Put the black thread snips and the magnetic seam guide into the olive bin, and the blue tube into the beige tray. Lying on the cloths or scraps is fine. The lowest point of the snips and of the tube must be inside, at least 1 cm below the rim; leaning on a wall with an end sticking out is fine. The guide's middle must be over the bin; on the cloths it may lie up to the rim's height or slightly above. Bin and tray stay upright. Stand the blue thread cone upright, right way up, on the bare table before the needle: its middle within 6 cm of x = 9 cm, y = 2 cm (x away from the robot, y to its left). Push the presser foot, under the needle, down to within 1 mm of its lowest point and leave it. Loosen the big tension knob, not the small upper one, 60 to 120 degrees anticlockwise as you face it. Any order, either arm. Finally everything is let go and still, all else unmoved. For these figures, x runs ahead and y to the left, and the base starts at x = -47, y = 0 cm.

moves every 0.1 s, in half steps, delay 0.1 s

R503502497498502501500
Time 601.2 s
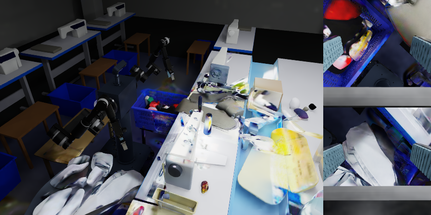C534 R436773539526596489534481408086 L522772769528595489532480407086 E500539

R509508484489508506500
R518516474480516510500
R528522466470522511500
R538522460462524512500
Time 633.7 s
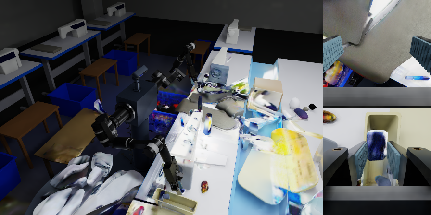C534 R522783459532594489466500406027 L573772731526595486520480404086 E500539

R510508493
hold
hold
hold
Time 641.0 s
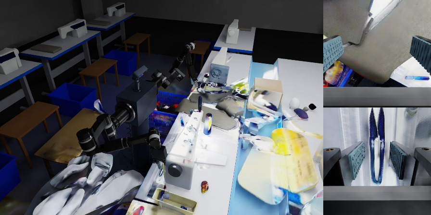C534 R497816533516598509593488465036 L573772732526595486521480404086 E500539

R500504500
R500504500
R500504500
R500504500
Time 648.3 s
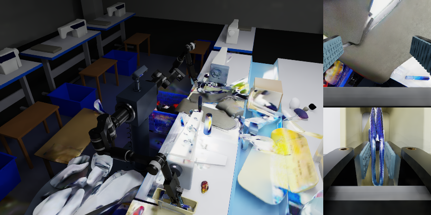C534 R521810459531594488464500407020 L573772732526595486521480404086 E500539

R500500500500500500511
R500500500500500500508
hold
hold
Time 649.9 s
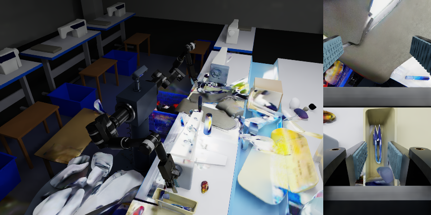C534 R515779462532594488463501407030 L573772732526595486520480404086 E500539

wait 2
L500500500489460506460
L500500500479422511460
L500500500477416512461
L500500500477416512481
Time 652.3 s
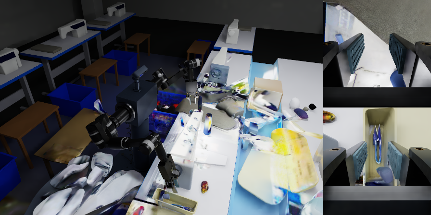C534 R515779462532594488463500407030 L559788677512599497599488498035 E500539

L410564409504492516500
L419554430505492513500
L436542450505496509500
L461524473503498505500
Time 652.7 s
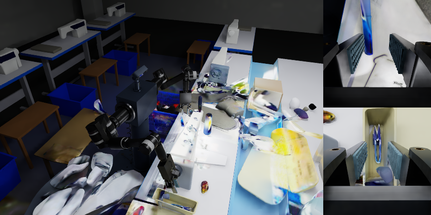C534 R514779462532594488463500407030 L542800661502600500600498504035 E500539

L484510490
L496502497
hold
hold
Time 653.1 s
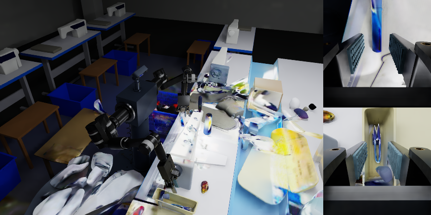C534 R514779462532594488463500407030 L540801660501600500600499504035 E500539

hold
L502530512
L500584538500498500500
L494592544
L498544522
L500508504
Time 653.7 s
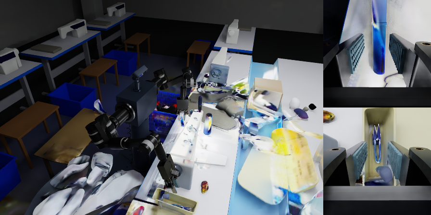C534 R514779462532594488463500407030 L539815666500600500600500504035 E500539

hold
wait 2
L501502502
L503504501
L502504499
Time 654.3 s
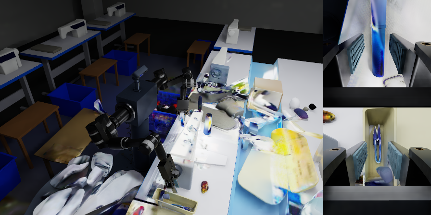C534 R515779462532594488463500407030 L540815666501600500600499505035 E500539

L503504501
L503504501
L503504501
hold
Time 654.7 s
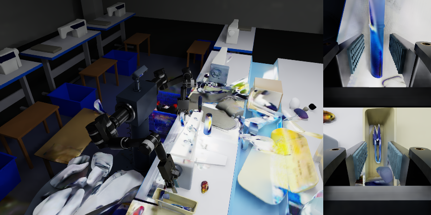C534 R515779462532594488463500407030 L540816666501600500600499505035 E500539

L500504500
L500504500
L500504500
L500506500
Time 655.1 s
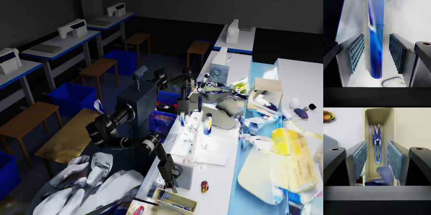C534 R515779462532594488463500407030 L540817666501600500600499505035 E500539

L500504500
L500504500
L500504500
L501504502
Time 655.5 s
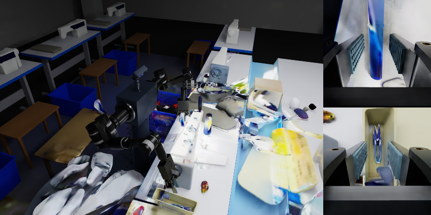C534 R515779462532594488463500407030 L540817666501600500600499505035 E500539

L501504502
L500504500
L500504500
L500504500
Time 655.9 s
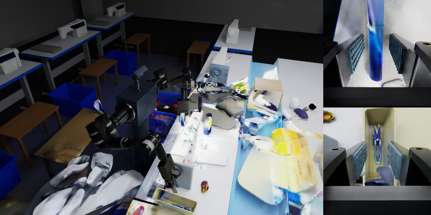C534 R515779462532594488463500407030 L540818666501600500600499505035 E500539

L500506500
L500504500
L500504500
L500506500
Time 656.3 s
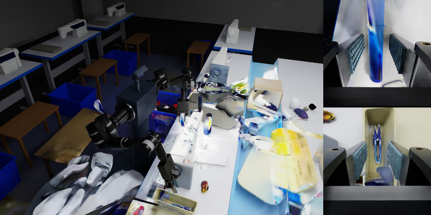C534 R515779462532594488463500407030 L540819666501600500600499505035 E500539

L501504502
L500500500
hold
L501498502
L501496502
hold
L500500500500500500495
L500502500500500500495
L500502500500500500491
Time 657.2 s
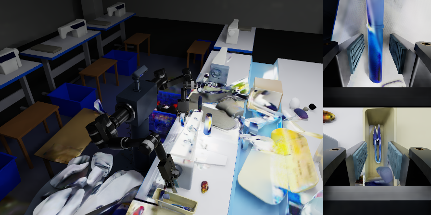C534 R515779462532594488463500407030 L540819666500600500600500505031 E500539

L500500500500500500491
L501500502500500500491
L501500502500500500491
L500500500500500500491
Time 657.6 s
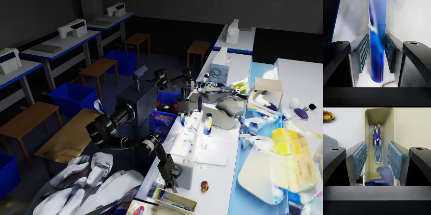C534 R515779462532594488463500407030 L541819666500600500600500505022 E500539

L500500500500500500491
L500500500500500500495
L500500500500500500495
L500494500500500500495
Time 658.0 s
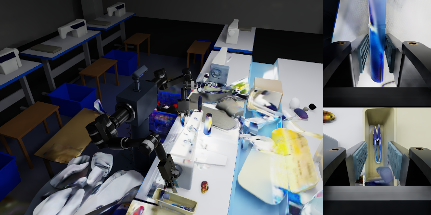C534 R515779462532594488463500407030 L541819666500600500600500505021 E500539

L500490500500500500506
L500472500
L499456498
L505448504500496500500
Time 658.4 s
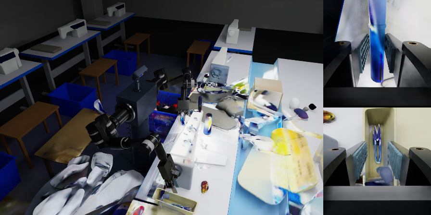C534 R515779462532594488463500407030 L541813666500600500600500506021 E500539

L511444512499492498500
L526438534496480497500
L542432555496468497500
L549430560495466496500
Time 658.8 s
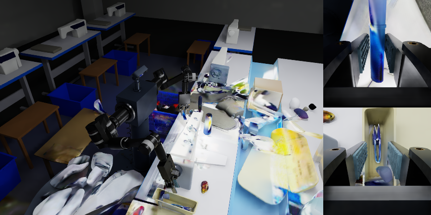C534 R514779462532594488463500407030 L544802671502600499599499516021 E500539

L547432561494466497500
L547432561494466497500
L545432560495466496500
L545432560496466497500
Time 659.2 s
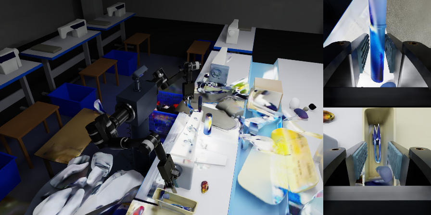C534 R514779462532594488463500407030 L556786686506600496590497544021 E500539

L547432561495466498500
L527462535496480497500
L506492508
hold
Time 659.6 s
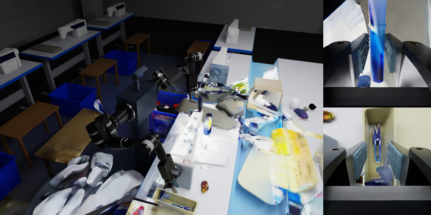C534 R515779462532594488463500407030 L562777695508600494581497558021 E500539

hold
L514494502497498499500
L555482510494492497500
L604466527489486492500
L645456558486478491500
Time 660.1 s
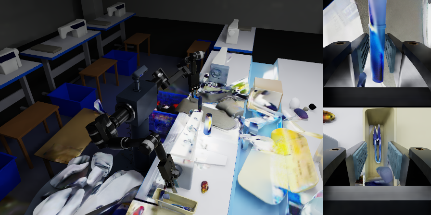C534 R514779462532594488463500407030 L573773697511599491579497562021 E500539

L671456596488472490500
L677466638490466489500
L664484678492462493500
L636504706496462500500
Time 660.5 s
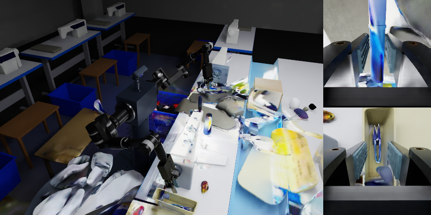C534 R514779462532594488463500407030 L611765725521597487562497578021 E500539

L600526718500464504500
L562542709501466506500
L528548684500472509500
L508544640501480511500
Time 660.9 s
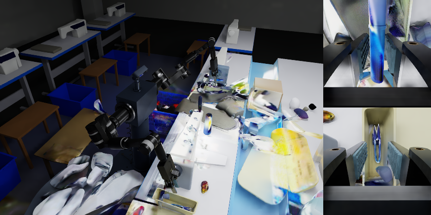C534 R514779462532594488463500407030 L626773770519598492542499591021 E500539

L499528581501488506500
L499510528
L500502504
hold
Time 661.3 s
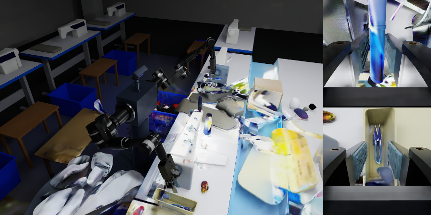C534 R515779462532594488463500407030 L625777781516598493537501593021 E500539

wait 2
L502514499
L508548494502498499500
L507588487
L499612480
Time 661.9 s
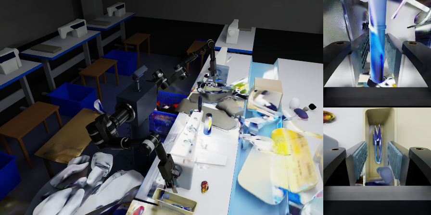C534 R515779462532594488463500407030 L627786779517598494536499593021 E500539

L484616474
L477598473499498503500
L481562485
L491524496
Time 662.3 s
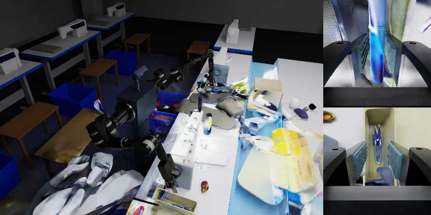C534 R515779462532594488463500407030 L624806774516598494535500594021 E500539

L497504499
hold
hold
hold
L501500502500500500515
